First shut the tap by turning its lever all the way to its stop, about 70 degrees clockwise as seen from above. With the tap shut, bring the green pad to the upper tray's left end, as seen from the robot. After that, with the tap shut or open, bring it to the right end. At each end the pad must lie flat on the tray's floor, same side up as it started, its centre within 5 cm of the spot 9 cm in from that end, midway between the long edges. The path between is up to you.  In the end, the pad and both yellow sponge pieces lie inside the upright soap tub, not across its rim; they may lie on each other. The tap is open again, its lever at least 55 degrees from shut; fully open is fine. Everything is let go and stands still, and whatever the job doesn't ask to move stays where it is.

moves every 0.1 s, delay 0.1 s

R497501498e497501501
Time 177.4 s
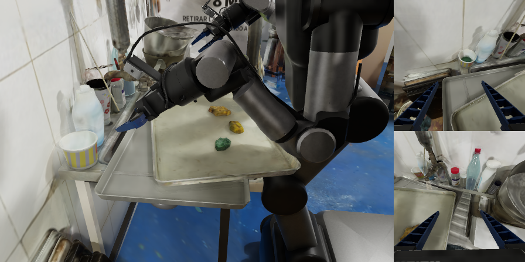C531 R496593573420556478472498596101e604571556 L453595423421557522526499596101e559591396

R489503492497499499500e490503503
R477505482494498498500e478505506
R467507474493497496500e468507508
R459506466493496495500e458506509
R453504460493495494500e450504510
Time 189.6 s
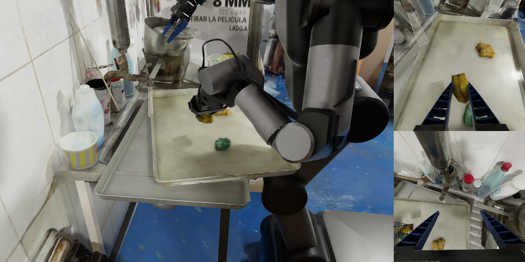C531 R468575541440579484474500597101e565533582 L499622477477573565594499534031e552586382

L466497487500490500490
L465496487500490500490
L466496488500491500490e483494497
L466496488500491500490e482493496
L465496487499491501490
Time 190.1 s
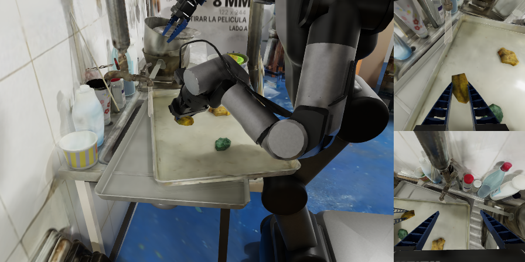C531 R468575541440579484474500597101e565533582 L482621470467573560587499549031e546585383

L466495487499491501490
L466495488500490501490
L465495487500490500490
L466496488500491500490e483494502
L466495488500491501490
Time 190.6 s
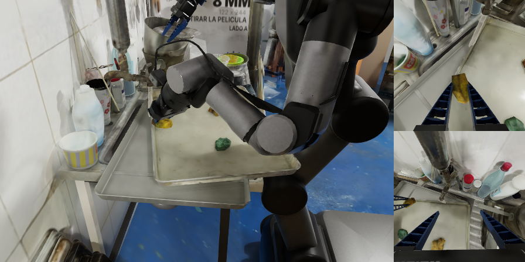C531 R468575541440579484474500597101e565533582 L465619464457573553577499564031e539583384

L466496487499491501490
L466495487500490500490
L466495488500490500490
L465495488500491500490
L466495489500491500490
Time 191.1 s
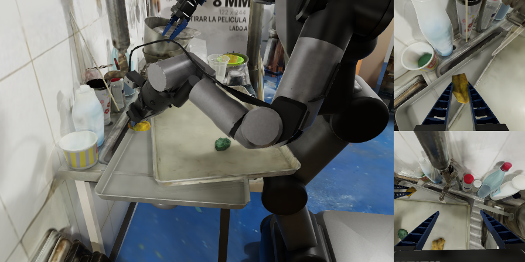C531 R468575541440579484474500597101e565533582 L448618457450574544565499576031e532580387

L466494488500490501490
L466494488500491501490e482490506
L467495488500491500490e482489506
L466495487500491500490
L465495488500490501490
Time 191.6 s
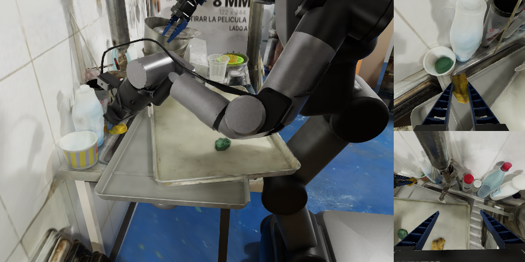C531 R468575541440579484474500597101e565533582 L431617450443575535552500586031e523576392

L467494489500491501490
L467496493500492500490
L467498495500491500490
L475498499500494500490
L481500502
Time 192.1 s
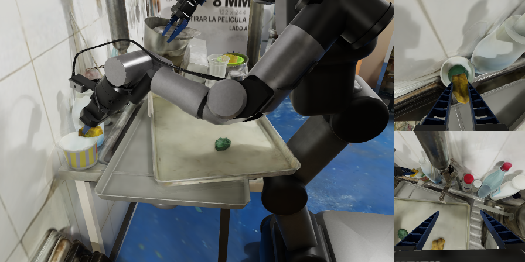C531 R468575541440579484474500597101e565533582 L415617446439575525538500592031e515570398

L482501502
L485501503
L489499503
L492499504
L492500504
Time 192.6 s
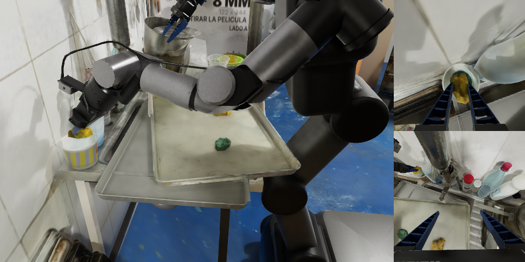C531 R468575541440579484474500597101e565533582 L409618447438575525538500593031e510565403

L493500504
L493500503
L493499503e494492501
L494499503e494492500
L494499501
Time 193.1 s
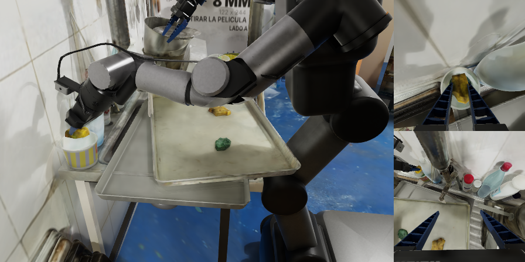C531 R468575541440579484474500597101e565533582 L406619448438575525538500592031e508562405

L497499501
L498499501
L499499502
L500498502
L500498502
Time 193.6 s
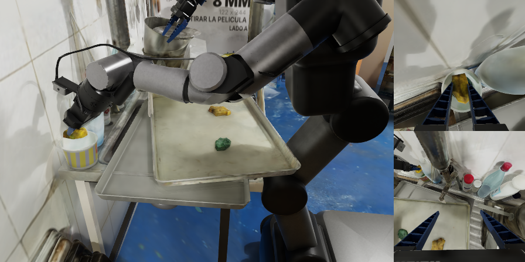C531 R468575541440579484474500597101e565533582 L405619448438575525538500593031e507561406

hold
hold
hold
L500502500
L500505501
L501507501
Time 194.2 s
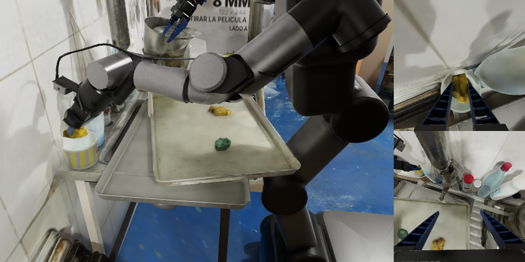C531 R468575541440579484474500597101e565533582 L405620449438575525538500593030e507561406

L501506501
L501504500
L501506499
L501507499
L501508499
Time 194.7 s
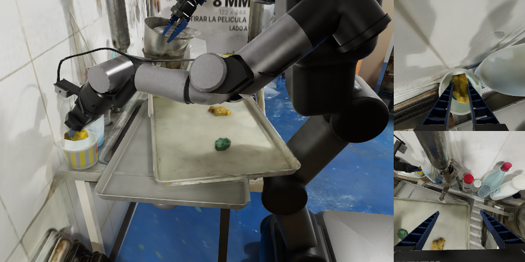C531 R468575541440579484474500597101e565533582 L405622449438574525538500593030e507561407

L500508499
L501506500
L500504501
L500505501e499498497
L500506500e498498497
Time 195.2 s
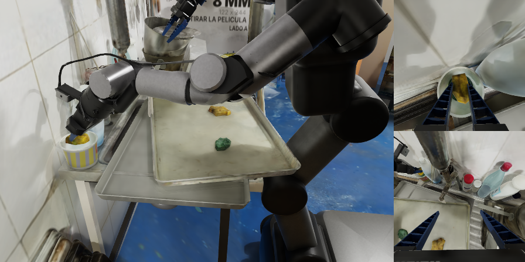C531 R468575541440579484474500597101e565533582 L405626449438575526538499593030e507562407

L499505498
L499503499
L500504500
L500505500
L500506500
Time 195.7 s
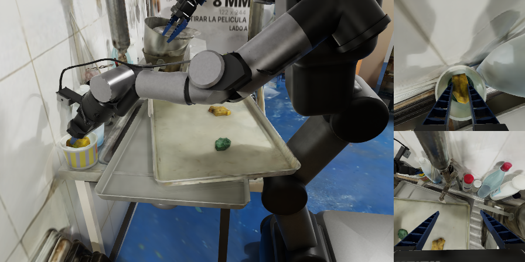C531 R468575541440579484474500597101e565533582 L405628448438575525538500593030e507561408

L500506501
L500504501
L500504500
L499505500
L500505501
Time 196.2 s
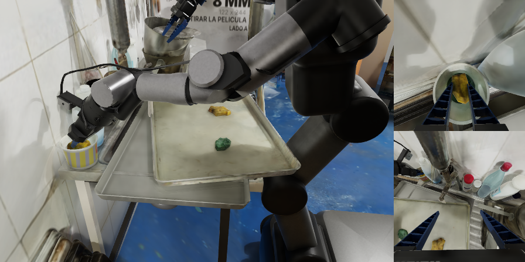C531 R468575541440579484474500597101e565533582 L405631448438575525538500593030e507561409

L500505501
L499503501
hold
hold
hold
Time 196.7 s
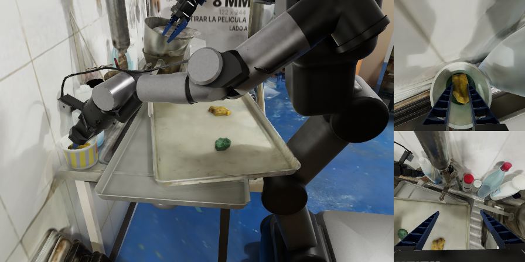C531 R468575541440579484474500597101e565533582 L405633449438575525538500593030e507560410

hold
L500500500500500501514
L500500500500500501514
L501501499500500500509
hold
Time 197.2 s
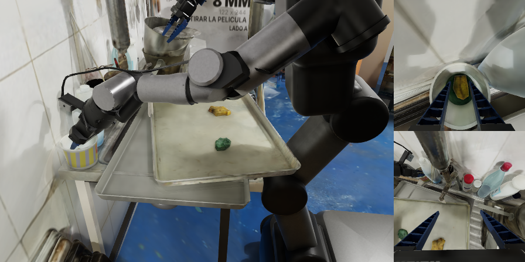C531 R468575541440579484474500597101e565533582 L405632449438574525538500592042e507561410

hold
hold
L505491497
L510481495
L514475492
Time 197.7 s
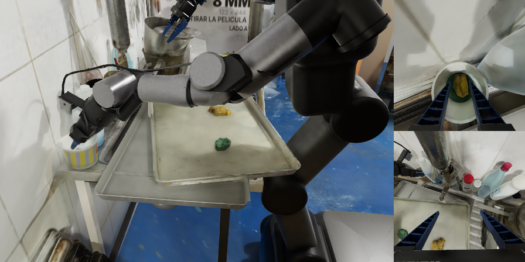C531 R468575541440579484474500597101e565533582 L407628448438574525538500593043e509563405

L518473491
L522470487
L525467484
L526467482
L526467482
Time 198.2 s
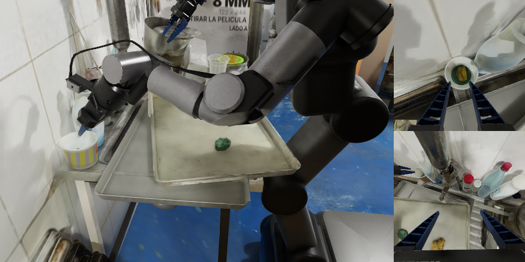C531 R468575541440579484474500597101e565533582 L418614442438574525538501592043e515567391

L526467482
L526467482
L521474486
L515480490e503488478
L508490495e500489485
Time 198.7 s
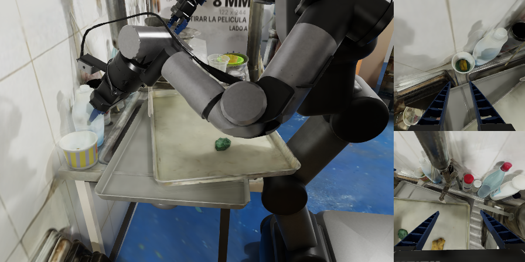C531 R468575541440579484474500597101e565533582 L431598434438574525538500593043e520567378

L502497498
hold
hold
hold
R501504497501498499500e499501500
R502513488501494499500e497504499
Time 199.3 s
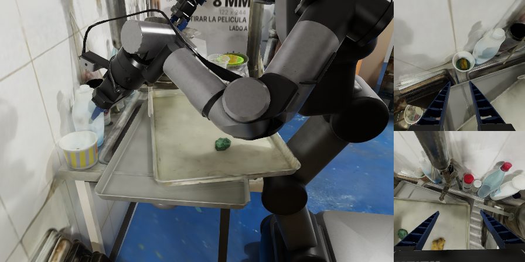C531 R469575541441579484473500596101e565534582 L432597433438574525538500593043e520565375

R505524474501488498500e495508497
R510535461501482497500e492512496
R516543449500477497500e490515494
R523548441500473497500e489517493
R530550434499470497500e487517491
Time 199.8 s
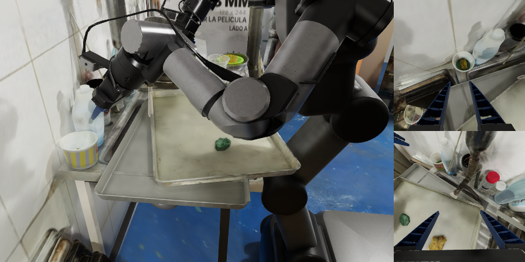C531 R475594520453581467441499581101e561539579 L432597433438574525538500593043e520565375

R538548430498469498500e486518490
R545545431497468499500e486518489
R551540433496468500500e487517489
R554535438496471500500e487515489
R555529445495473501500e488513489
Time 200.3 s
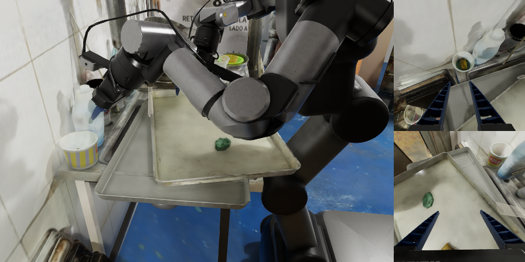C531 R498616486479579443406501535101e555547575 L432597433438574525538500593043e520565375

R552523454495476502500e490511490
R545517465496481501500e491509492
R535511474496486500500e493507493
R521506484497492500500e496504496
R509503493499497500500e498502498
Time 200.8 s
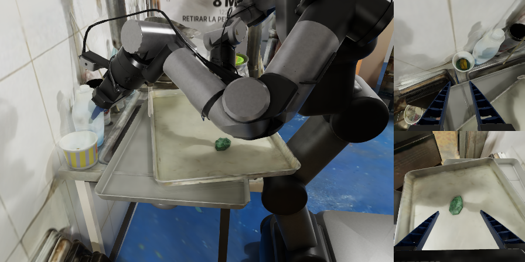C531 R518624469497574433400500505101e551551571 L432597433438574525538500593043e520565375

R502500498
hold
hold
hold
R501508494500501500475
R502516490500503500475
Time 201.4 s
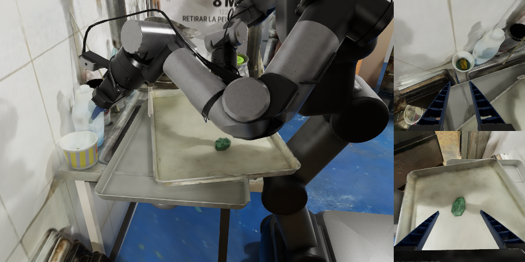C531 R518625468496574433400499505090e551553570 L432597433438574525538500593043e520565375

R504520488500503499486
R503519489
R502512493
R501511494
R500512494
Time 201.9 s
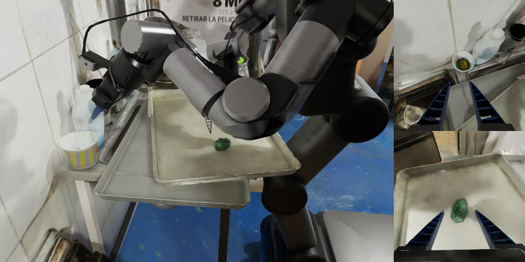C531 R518632464495574433400500508076e551559566 L432597433438574525538500593043e520565375

R501512494
R501507497
R501506498
R500507498
R500507498
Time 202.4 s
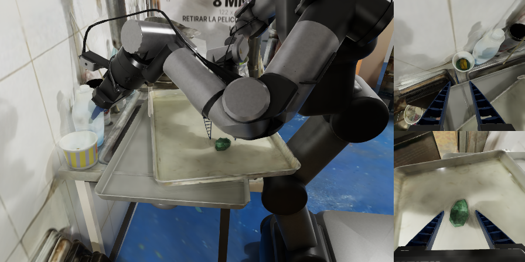C531 R518636462495574433400500507076e551562564 L432597433438574525538500593043e520565375

R500504499
R501504499
R501506499
R501506499
R501506500
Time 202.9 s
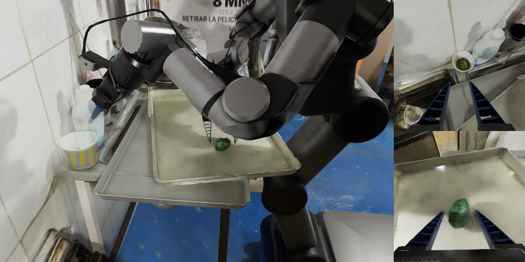C531 R518638462495574433400500507076e551563563 L432597433438574525538500593043e520565375

R501504500
R501502500
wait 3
R501502500
R501503500
R501503501
R501503502
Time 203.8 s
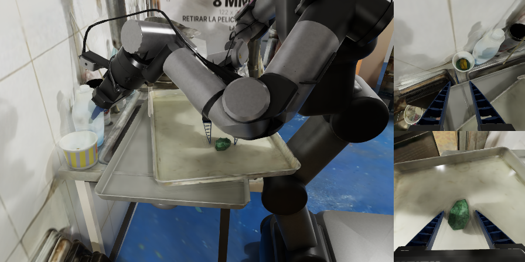C531 R518639461495574433400500507076e551564562 L432597433438574525538500593043e520565375

R501503502
R501503502
R501503502
R501503502
R501503502
R501503502
R501503502501501500460
R501503502501501500460
R502503503501500500465
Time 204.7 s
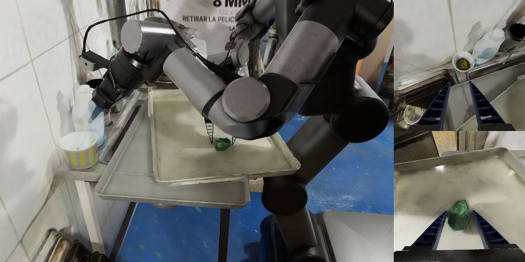C531 R518639461494574433400500509044e551564562 L432597433438574525538500593043e520565375

R500501504501500500483
R500500503500500500484
R500500503501500500484
R499500502501500500484
hold
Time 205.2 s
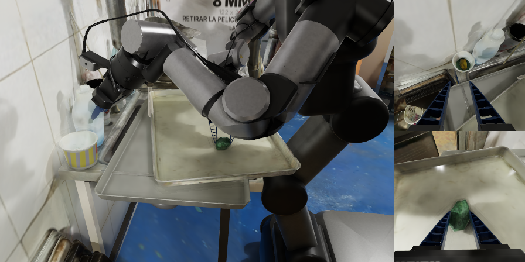C531 R519639461494574433400500508043e551563563 L432597433438574525538500593043e520565375

hold
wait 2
R499496501
R500491501
R498492489499498500490
R497496477499497501490
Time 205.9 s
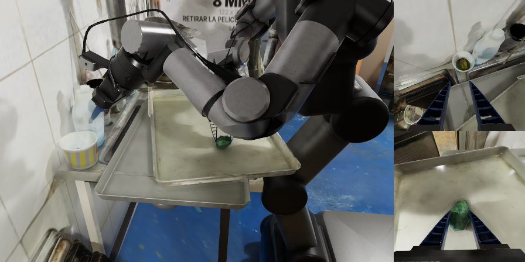C531 R519638461496575434400501507043e550564561 L432597433438574525538500593043e520565375

R496498469499496501490
R498498466499494500490
R498498478500496500490
R498498481500497500490
R498500480500497500490
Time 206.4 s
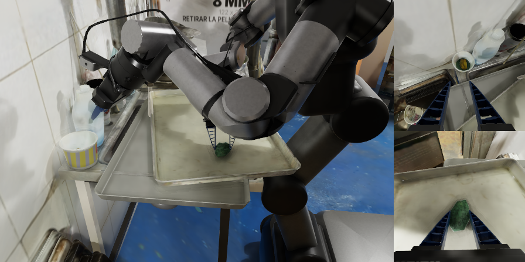C531 R517638449500575434400500501043e543567553 L432597433438574525538500593043e520565375

R498498478499497500490
R499498485
R499498487499498501490
R499499488
R500499489500498500490
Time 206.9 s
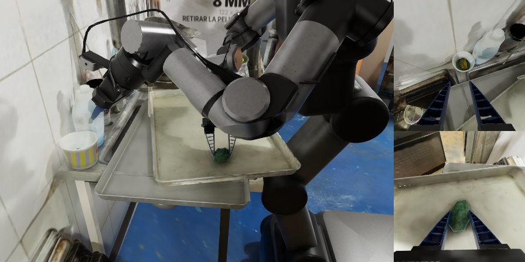C531 R516637441502574433400500497043e540569547 L432597433438574525538500593043e520565375

R500499491
R500498492
R500499493
R500499495
R500501497496499500490
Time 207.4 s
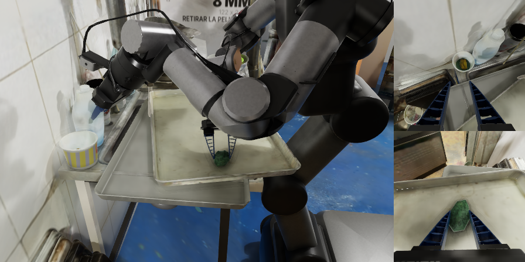C531 R516637438503575434400500496043e539570545 L432597433438574525538500593043e520565375

R500503498493499500490
R500505502494501499490
R501503501
hold
hold
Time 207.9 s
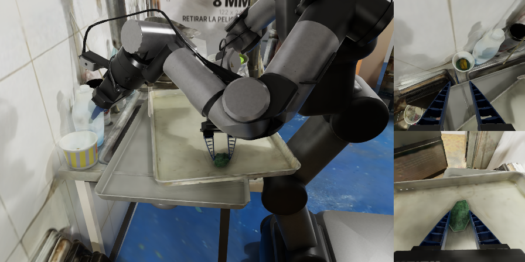C531 R516638438503569428400500495043e540570546 L432597433438574525538500593043e520565375

hold
R500501499
R500502499
hold
hold
hold
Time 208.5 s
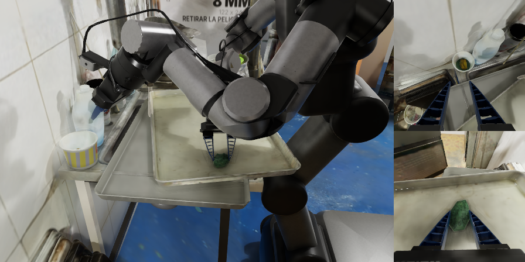C531 R516639438503569428400500495043e540570545 L432597433438574525538500593043e520565375

hold
hold
R501501500
R501502500
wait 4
R500496501
R500491501
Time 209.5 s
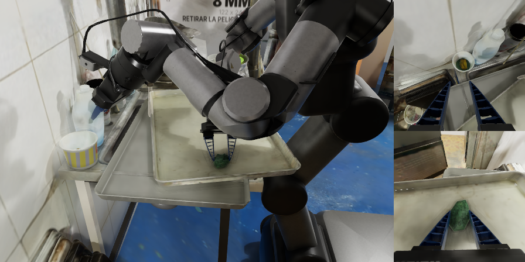C531 R516639438504569428400501496043e540570547 L432597433438574525538500593043e520565375

R496492513
R490495525501500501490
R487499533
R487497534
R490498524
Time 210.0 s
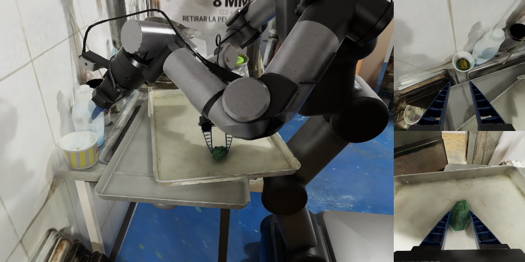C531 R514637450504570429400501495043e541566553 L432597433438574525538500593043e520565375

R490499524501501501490
R489499530
R490499525
R490500525
R490499530501500500490
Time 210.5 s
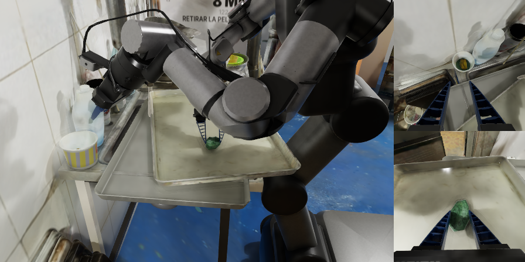C531 R510637461504570429400500494043e544561560 L432597433438574525538500593043e520565375

R490500526
R490499524
R490499530501500501490
R490500526
R491499525
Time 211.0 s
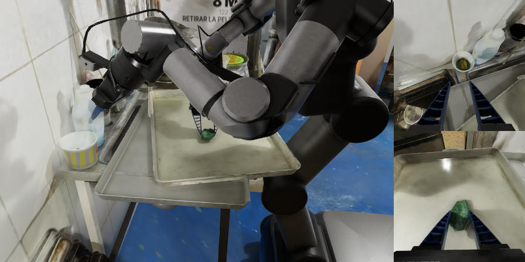C531 R506637475504572431400500495043e547558565 L432597433438574525538500593043e520565375

R490499530
R490500525
R491499524502501500490
R490498531
R490499526
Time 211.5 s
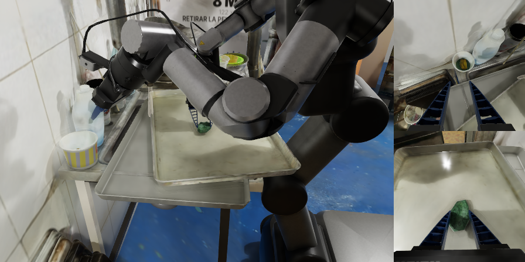C531 R503637489504572431400500494043e549556568 L432597433438574525538500593043e520565375

R490499525
R490499530
R490500525
R491499524502501500490
R490498530
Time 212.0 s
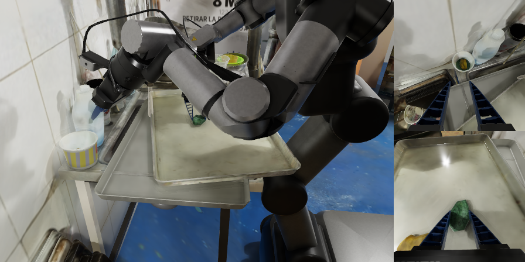C531 R500638501505573432400501494042e550554569 L432597433438574525538500593043e520565375

R489498525
R490498525
R490498530
R490498524
R495498524501501501490
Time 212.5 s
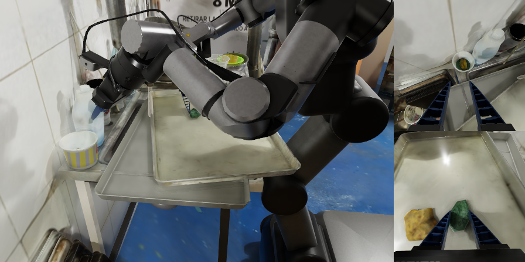C531 R496638515504574433400501495042e550553570 L432597433438574525538500593043e520565375

R500497530
R500498525
R504499521
R507498521
R507499524
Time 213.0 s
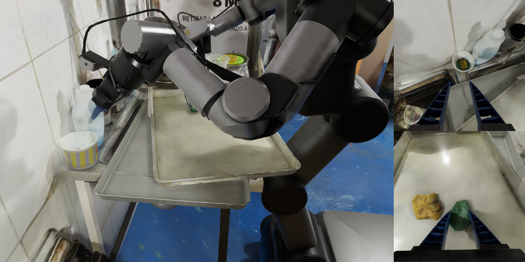C531 R498638527504574433400500494042e551552571 L432597433438574525538500593043e520565375

R504499515
R503499512
R504498511
R504499511
R503499509
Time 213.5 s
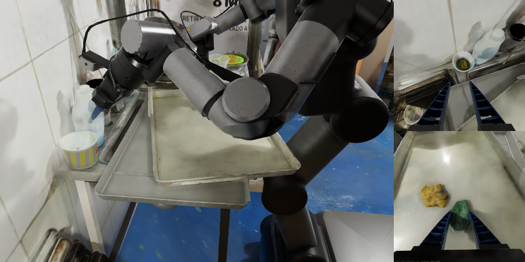C531 R501638533504574433400500494042e554551573 L432597433438574525538500593043e520565375

R501498507
R501498506
R501498505
R500501504503501501490
R498503502506500501490
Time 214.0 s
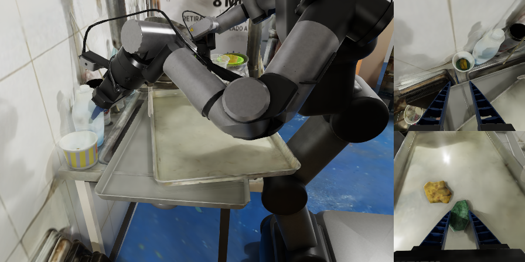C531 R502638536503575434400500496042e555550574 L432597433438574525538500593043e520565375

R500503500506499501490e499490504
R499500500503500501490e499492503
R499498501
R498498501
R498499501
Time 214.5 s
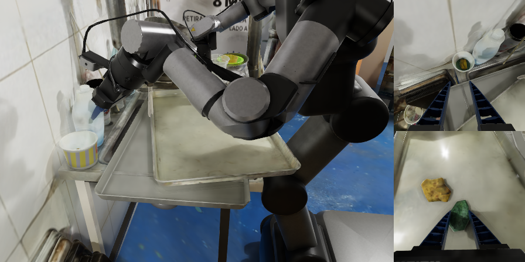C531 R502639536503578438400500496042e555547575 L432597433438574525538500593043e520565375

R498499501
R499499500
hold
hold
hold
R500501500
R500502500
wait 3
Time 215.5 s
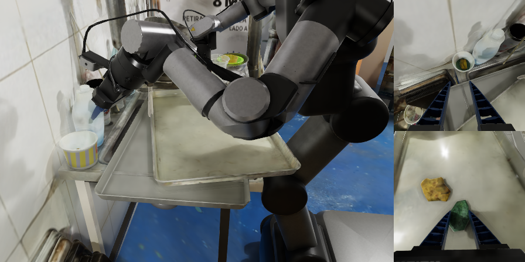C531 R502639536502579438400500496042e555547575 L432597433438574525538500593043e520565375

hold
R500501499
R500502500
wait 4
R500496500
R500491500
R495492492499497500490
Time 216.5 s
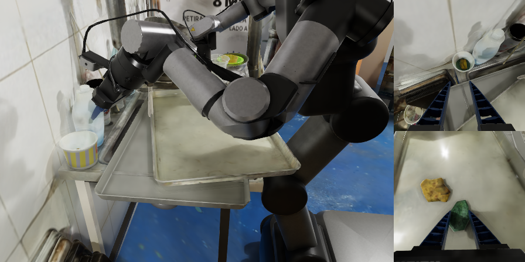C531 R502638536503579438400500495042e554548574 L432597433438574525538500593043e520565375

R489497483499495500490
R485499474498494500490
R485499472497494500490
R489499482498496500490
R491499486498496500490
